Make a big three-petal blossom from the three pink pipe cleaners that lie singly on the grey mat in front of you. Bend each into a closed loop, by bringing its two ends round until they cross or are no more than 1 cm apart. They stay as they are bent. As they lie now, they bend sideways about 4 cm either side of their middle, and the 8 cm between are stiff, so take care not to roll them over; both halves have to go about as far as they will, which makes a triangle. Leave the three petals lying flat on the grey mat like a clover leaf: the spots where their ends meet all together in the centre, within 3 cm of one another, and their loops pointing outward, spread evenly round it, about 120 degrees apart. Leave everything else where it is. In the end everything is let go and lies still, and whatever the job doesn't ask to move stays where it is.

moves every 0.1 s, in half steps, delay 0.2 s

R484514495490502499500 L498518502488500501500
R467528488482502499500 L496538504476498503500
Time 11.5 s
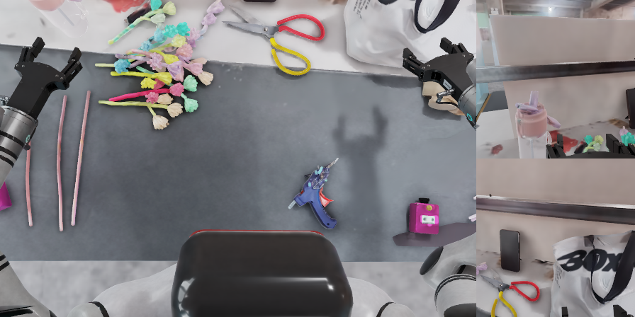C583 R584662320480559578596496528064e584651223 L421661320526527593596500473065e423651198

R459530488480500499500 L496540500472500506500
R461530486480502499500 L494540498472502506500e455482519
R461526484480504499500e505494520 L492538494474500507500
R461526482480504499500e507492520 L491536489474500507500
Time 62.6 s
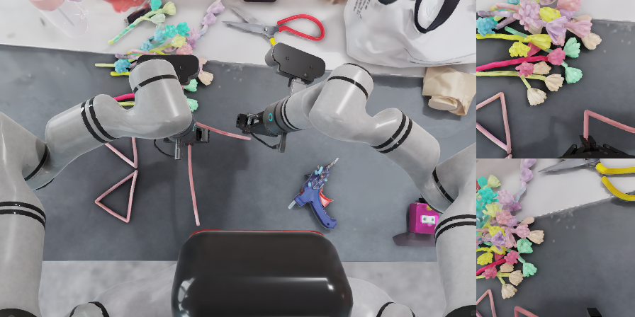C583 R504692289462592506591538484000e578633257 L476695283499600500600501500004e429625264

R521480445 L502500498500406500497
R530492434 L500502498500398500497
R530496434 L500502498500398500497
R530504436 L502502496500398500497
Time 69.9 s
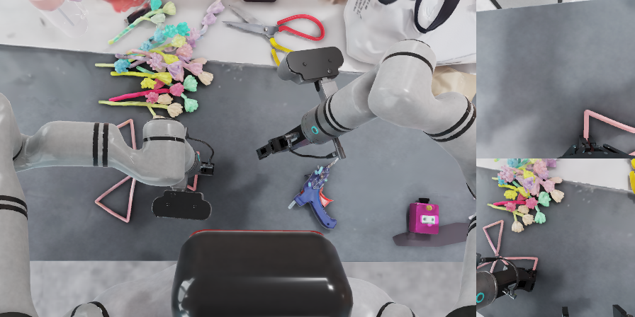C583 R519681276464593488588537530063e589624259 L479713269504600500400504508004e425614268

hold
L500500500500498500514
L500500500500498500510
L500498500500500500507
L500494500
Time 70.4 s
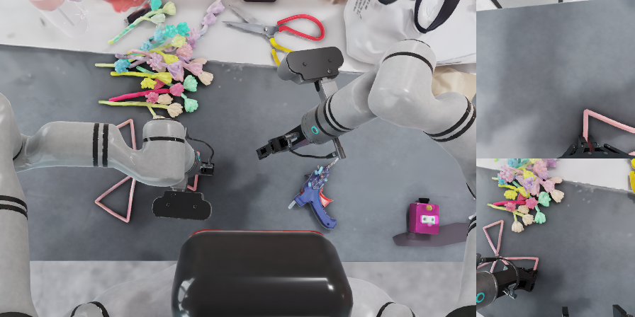C583 R519681276464593488588537530063e589624259 L479713269504600500400504508010e425614268

L500470502
L500448502
L487430521500500500540
L474420539500500500540
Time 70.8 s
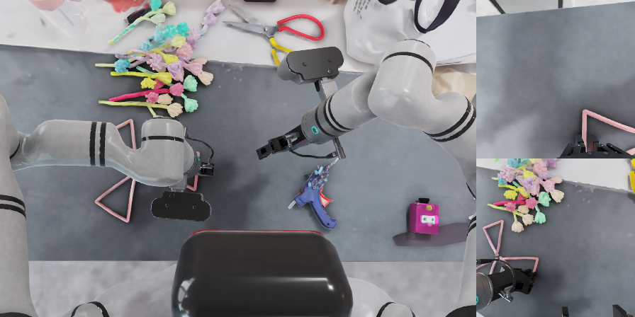C583 R519681276464593488588537530063e589624259 L479707269504600500400504508014e424611269

L463420556502498500538
L456424562502498500519
L452430565502496502508
L454432562
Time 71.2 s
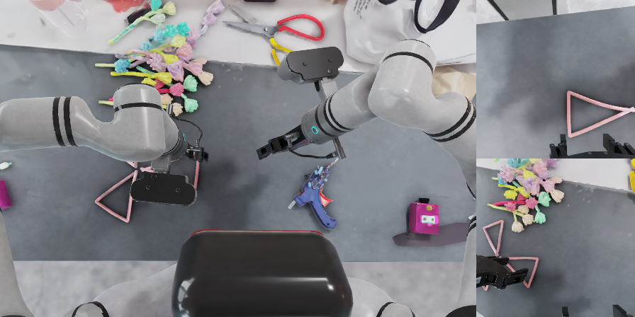C583 R519681276464593488588537530063e589624259 L474694276504600499401504509060e419601269

L474460535
L491486512e492500496
hold
hold
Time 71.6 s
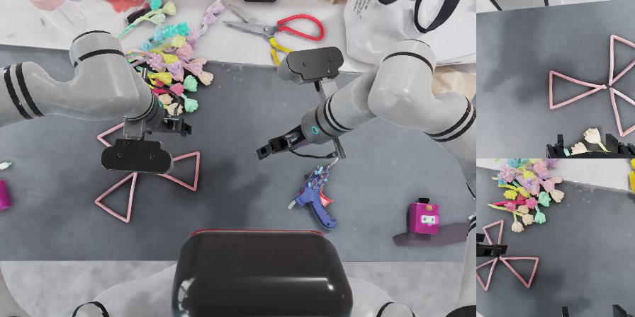C583 R519681276464593488588537530063e589624259 L467683286503600500400503508064e415594268

hold
hold
hold
hold
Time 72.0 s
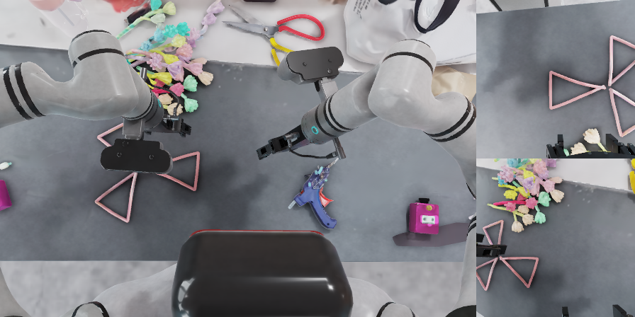C583 R519681276464593488588537530063e589624259 L467683286503600500400503508064e415595268

hold
hold
hold
hold
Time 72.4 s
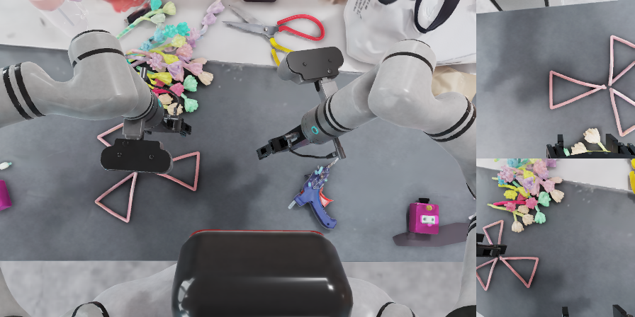C583 R519681276464593488588537530063e589624259 L467683286503600500400503508064e415595268

hold
hold
hold
hold
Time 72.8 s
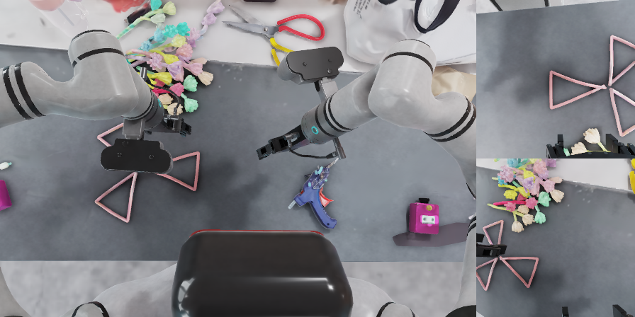C583 R519681276464593488588537530063e589624259 L467683286503600500400503508064e415595268

done
